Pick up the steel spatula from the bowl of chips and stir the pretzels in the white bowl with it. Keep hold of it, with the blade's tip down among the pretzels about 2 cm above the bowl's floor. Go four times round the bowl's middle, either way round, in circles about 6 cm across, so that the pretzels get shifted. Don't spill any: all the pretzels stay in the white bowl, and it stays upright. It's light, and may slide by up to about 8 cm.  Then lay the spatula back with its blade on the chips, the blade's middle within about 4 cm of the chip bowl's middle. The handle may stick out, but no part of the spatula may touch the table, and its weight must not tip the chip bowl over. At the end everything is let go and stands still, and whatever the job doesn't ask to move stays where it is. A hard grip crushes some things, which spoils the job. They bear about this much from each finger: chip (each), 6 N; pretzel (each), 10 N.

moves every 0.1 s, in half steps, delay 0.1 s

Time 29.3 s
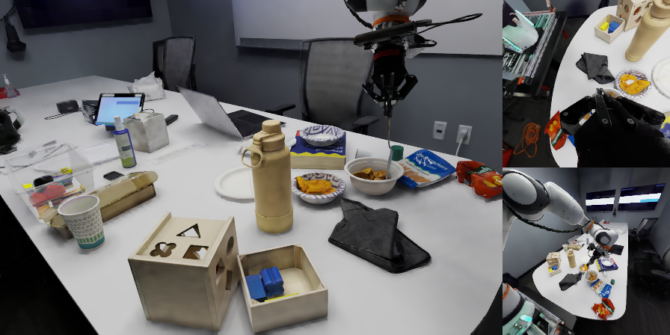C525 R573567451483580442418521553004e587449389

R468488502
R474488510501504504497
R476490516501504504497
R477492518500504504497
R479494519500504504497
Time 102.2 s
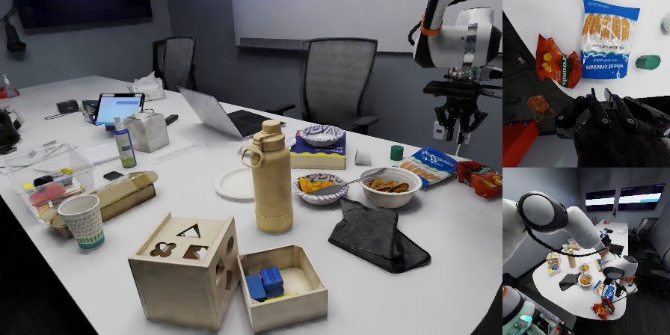C525 R639603486501600498445502584028e602464403

R510592531506504500500
R505588528506502500500
R504584526508502499500
R497566519508502499500
R488548513508502499500
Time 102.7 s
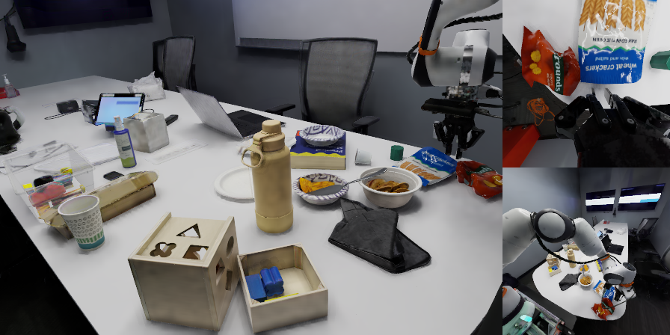C525 R639617486501600497447503585028e603473407

R480532508509504501500
R472520505509506501500
R480516504508506499500
R480514497506508498500
R480512493506508498500
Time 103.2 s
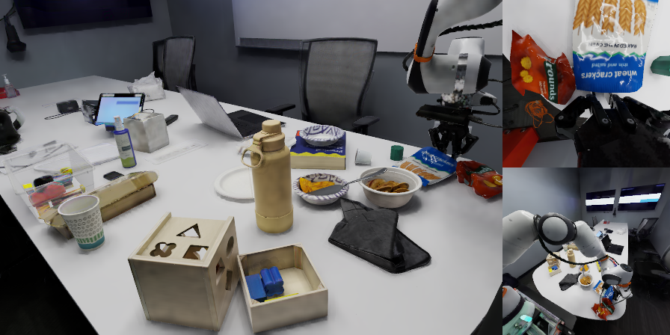C525 R636619486500600498448502585028e603475408

R479512491506510498500
R486510492506508498500
R486508492506508498500
R488506492506508498500
R487504490507508497500
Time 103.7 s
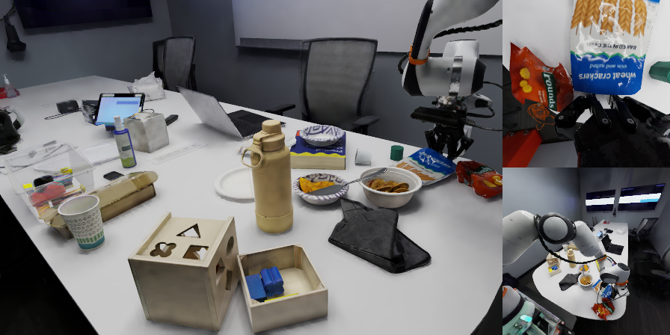C525 R632620484500600497451502587028e601475407

R487502488507508497500
R490502491506506500500
R493500494506504500500
R499498496506504500500
R499498498506504500500
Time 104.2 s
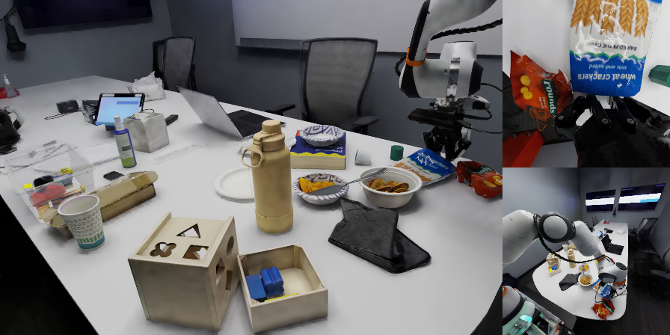C525 R630621483500600497453502588028e599474407

R499500498506504500500
R499500498506504500500
hold
R497502497
hold
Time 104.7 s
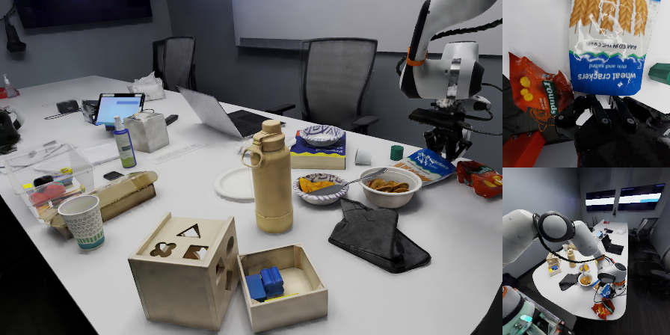C525 R631621483500600500455500589028e599474407

hold
hold
hold
hold
hold
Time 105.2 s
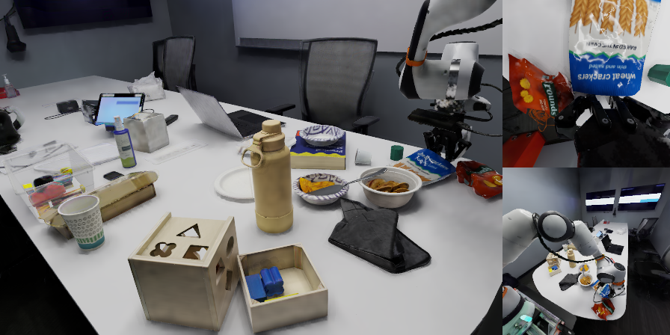C525 R630621483500600500455500589028e599473407

hold
R509496505
R516492509
R520468512
R522446513
R514410508
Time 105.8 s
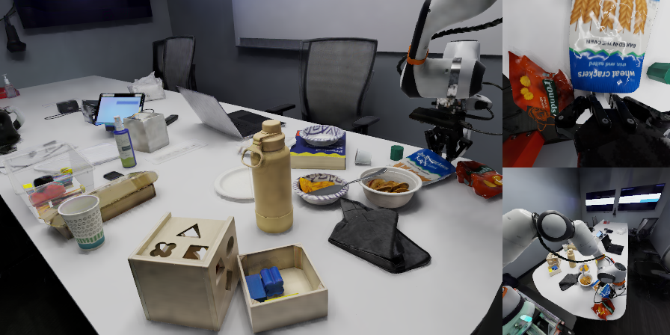C525 R632618485501600502455499589028e599471405

R503384497
R486360480494498500500
R470348469491498499500
R458344454491500499500
R451344446491502499500
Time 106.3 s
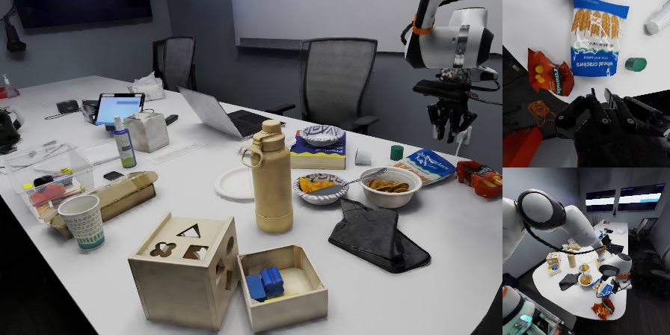C525 R630595487500600504453497588028e598458398

R448350439493504498500
R448356434493504498500
R465400443493504498500
R482442455493504498500
R500476468492504497500
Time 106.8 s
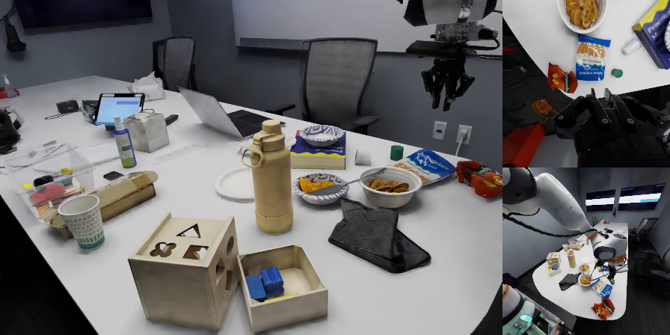C525 R620572480498600504452496588028e596442385

R511496479491504495500
R514502486491504495500
R512500491491504495500
R509498496494504496500
R505498502
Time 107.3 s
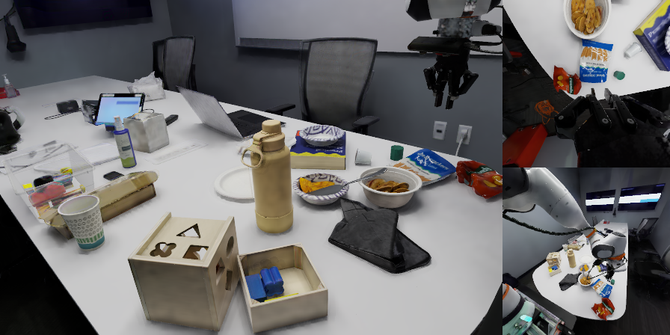C525 R621572477499600501453499588028e597440382

R500498506
R499498509
R501500508
R503502507
R504504505
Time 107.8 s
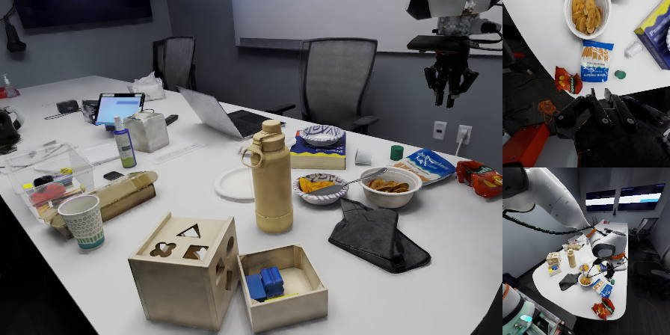C525 R621571477500600500454500589028e597440382

R503504503
R501506502
R501504502
hold
hold
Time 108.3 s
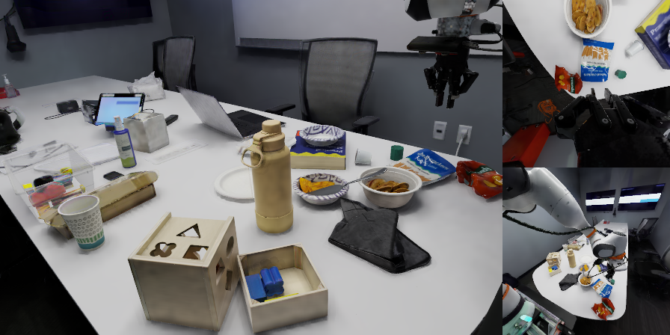C525 R622572477501600500454500589028e596440382

hold
hold
hold
hold
hold
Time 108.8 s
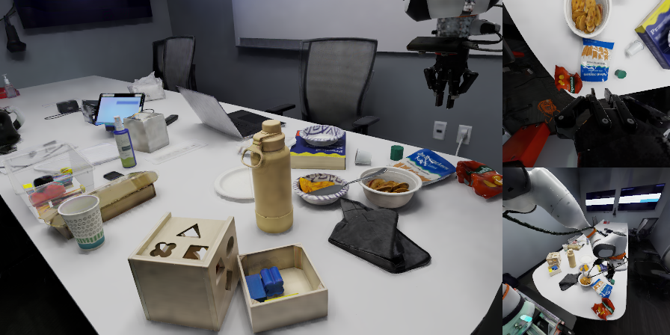C525 R622572478501600500454500589028e596440383

hold
hold
hold
hold
hold
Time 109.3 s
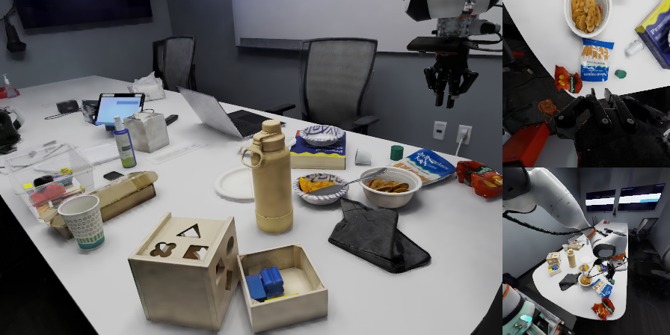C525 R622572478501600500454500589028e596440383

hold
hold
hold
hold
hold
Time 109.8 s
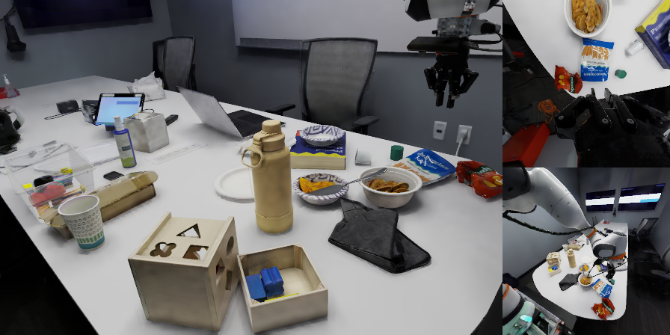C525 R622572478501600500454500589028e596440383

done
